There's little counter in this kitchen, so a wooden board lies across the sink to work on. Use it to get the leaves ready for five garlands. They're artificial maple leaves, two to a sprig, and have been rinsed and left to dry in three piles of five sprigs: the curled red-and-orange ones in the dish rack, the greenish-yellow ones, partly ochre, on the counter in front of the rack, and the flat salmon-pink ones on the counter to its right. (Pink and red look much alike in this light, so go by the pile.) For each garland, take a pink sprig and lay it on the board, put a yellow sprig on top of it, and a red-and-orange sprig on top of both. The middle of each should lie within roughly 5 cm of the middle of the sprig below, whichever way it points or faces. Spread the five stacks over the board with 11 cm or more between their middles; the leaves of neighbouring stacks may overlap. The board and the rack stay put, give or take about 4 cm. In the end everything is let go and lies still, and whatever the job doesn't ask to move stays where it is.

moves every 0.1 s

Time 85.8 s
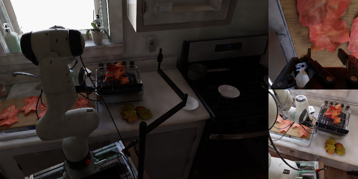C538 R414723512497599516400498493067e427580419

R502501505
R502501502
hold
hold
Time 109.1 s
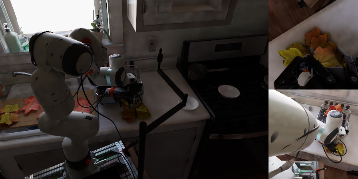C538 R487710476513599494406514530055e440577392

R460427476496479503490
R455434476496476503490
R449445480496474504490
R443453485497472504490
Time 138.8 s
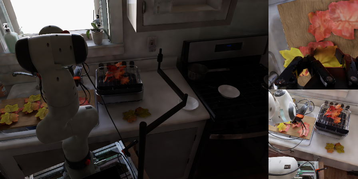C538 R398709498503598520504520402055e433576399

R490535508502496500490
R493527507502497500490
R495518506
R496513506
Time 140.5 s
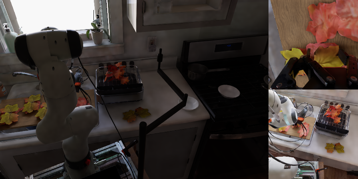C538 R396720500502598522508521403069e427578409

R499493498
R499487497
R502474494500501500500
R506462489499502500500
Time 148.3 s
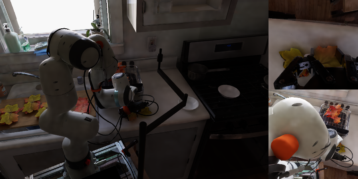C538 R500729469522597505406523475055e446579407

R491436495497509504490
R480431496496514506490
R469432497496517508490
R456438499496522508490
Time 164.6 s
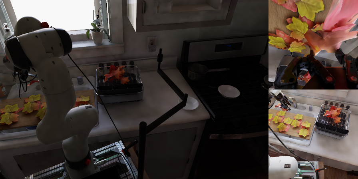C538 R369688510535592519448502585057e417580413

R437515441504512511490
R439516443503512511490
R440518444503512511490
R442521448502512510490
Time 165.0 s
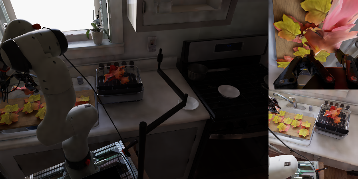C538 R351692495527594520455495589057e414580411

R443525450501511508490
R447531455500510507490
R450536460500508505490
R458541468500507504490
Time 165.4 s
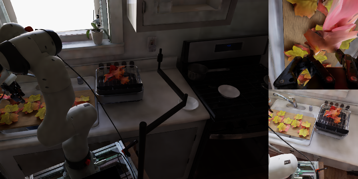C538 R334700481521596520461490591057e410581411

R465543475500506503490
R476541485500505502490
R484537494501504500490
R491530500501504500490
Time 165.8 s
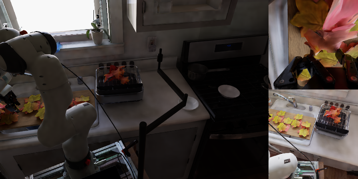C538 R325714473519597517464491593056e402585416

R495524502502503500490
R497517503502503500490
R498513503502503499490
R499507503502503499490
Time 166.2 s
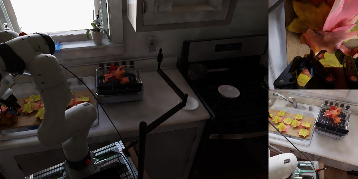C538 R325719473519597517464491593056e400587419

R499504503502503499490
R499504502502502499490
R499504502502502499490
R499504502502502499515
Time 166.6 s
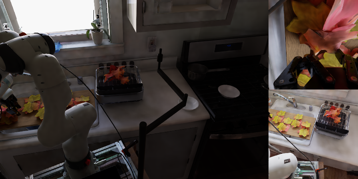C538 R325719473519597517465491593056e399587419

R499504502502502499515
R499504501501502499514
R499502501501502500507
hold
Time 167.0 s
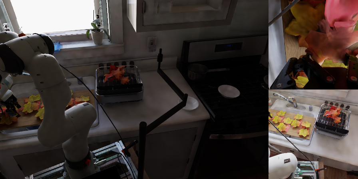C538 R324721473520596518466490594071e398588420

R501497501
R501496500
R502497500
R502497499
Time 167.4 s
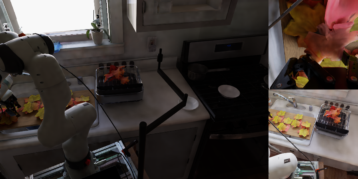C538 R324721474520596518467489594071e398588420

R502497499
R502497499
R502497499
R502498499
R502499498
R503500498
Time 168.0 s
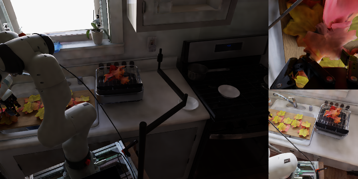C538 R324720474520596518467489594071e398588420

R503500498
R502500498
hold
hold
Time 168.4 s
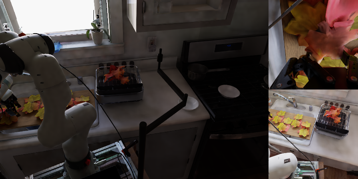C538 R324720474520596518467489594071e399588419

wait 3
R498494499
R497488498
R496476497
R497467496
R505460500498499499500
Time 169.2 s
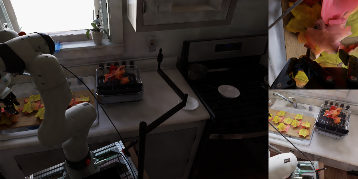C538 R324714474519596520467487593071e401586417

R512457506497498499500
R526458516496496499505
R538461526495495499505
R552465534494492498500
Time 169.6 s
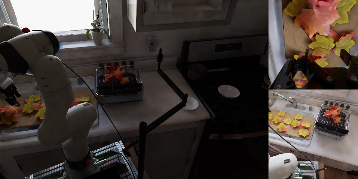C538 R330702480519596520464488592076e408582412

R560469537493489498500
R565473539493486497500
R566476539492484496500
R567480538491482496500
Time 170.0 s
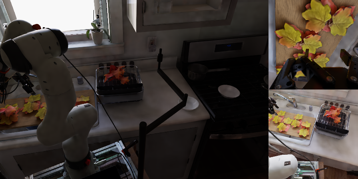C538 R349693494521596519452493587076e416579409

R567483538491482496500
R568486539491481495500
R569488539491481495500
R569491540491481495500
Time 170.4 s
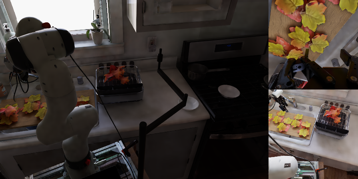C538 R371688508523596516437501578076e421578408

R570493541491481495500
R571496543491481495500
R571496546491480494500
R571498549492480494500
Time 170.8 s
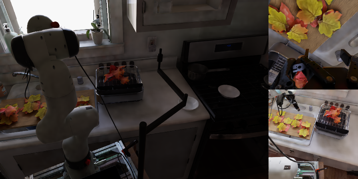C538 R393686519525596513425510565076e424578410

R571500552492479494500
R571502555492479494500
R571503558492479494500
R571503561492479494500
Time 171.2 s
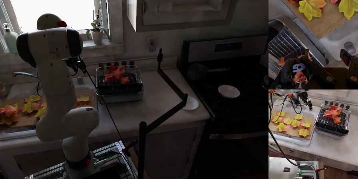C538 R416685531527596511415519549076e426579416

R571503563492479494500
R572502564492480494500
R572501565492481495500
R570502564492484496500
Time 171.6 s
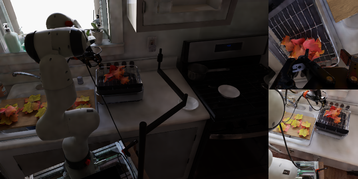C538 R436684545531595510409526533076e427582425

R567502562493487498500
R557504555494491499500
R549505548494493499500
R534506537495495500500
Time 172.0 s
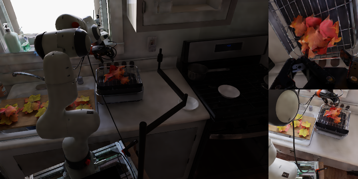C538 R458682560532594510407530522076e429589437

R523507530496497500500
R512507521497498501500
R505506515497498501500
R501506510497498502500
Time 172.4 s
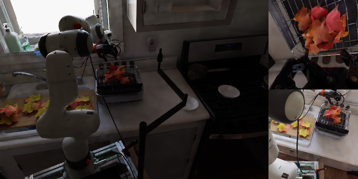C538 R462682564533594510407531521076e430592442

R500506507497498502500
R500506506497499502500
R500507506497499502500
R501506506
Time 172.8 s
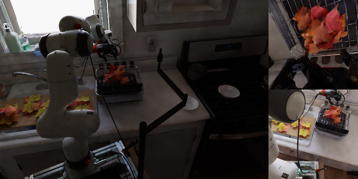C538 R462683565532594509407530520076e430593443

R501505505
R500503503
hold
R498499499
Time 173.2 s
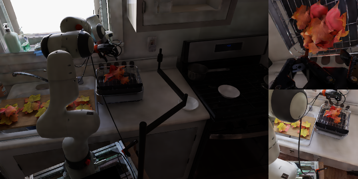C538 R462684567531595508406530519076e430594445

R498498498
R499498498
R500499498
R500499498
R500499498
R500499498
R499499498
R499499498
R501494492500501500469
